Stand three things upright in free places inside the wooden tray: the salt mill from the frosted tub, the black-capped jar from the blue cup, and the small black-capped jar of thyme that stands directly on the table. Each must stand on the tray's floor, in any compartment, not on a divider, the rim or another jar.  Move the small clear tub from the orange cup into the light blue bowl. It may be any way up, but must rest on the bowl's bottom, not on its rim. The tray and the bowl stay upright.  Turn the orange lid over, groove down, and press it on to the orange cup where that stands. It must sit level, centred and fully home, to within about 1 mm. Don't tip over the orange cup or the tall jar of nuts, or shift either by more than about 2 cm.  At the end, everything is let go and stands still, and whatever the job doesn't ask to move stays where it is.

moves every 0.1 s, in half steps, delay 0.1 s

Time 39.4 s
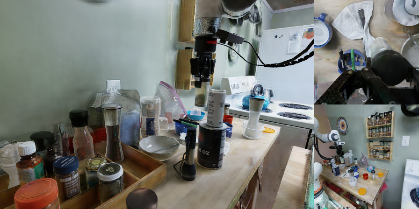C513 R539518401500600503431502428050e645414360

R440488435492502500490
R430492425491502498490
R443494438491502498490
R440500437493502497490
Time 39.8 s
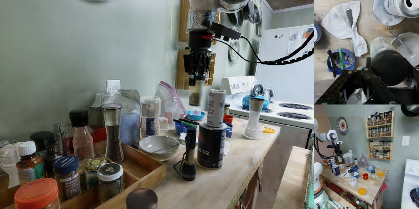C513 R531517393499600503431502428050e642414360

R438506435493502497490
R430510426493502497490
R440510437494502499490
R437512433494502499490
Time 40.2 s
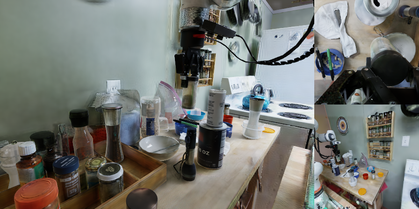C513 R523518385500600503431502428050e635415361

R433514432494502499490
R426516425494502499490
R434512436494502501490
R432516434494502501490
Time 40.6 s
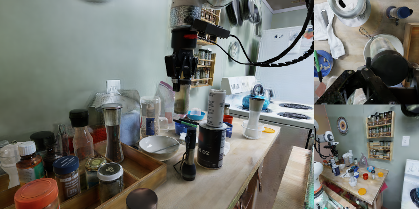C513 R516521376501600503431502427050e629416361

R429516433494502501490
R422518426494502501490
R432514438
R430516437
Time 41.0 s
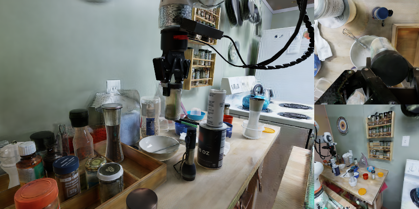C513 R508523367501600502431502428050e621418361

R428518437
R428516437
R438514445
R443514452
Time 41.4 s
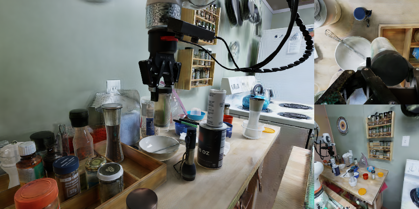C513 R500525359500600500431500428050e614420361

R451512461
R458508466
R463506471
R470506473
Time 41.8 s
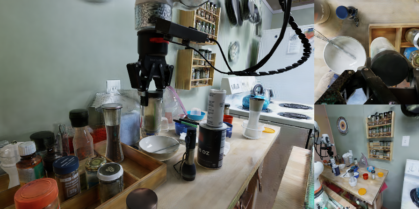C513 R495527354500600500431500428050e609422361

R475504478
R479504478
R480504480
R481504477
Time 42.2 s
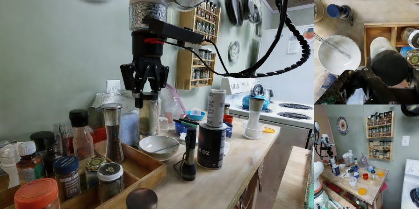C513 R492527352499600500431500428050e607424361

R483502479
R489502484
R491500487
R494500491
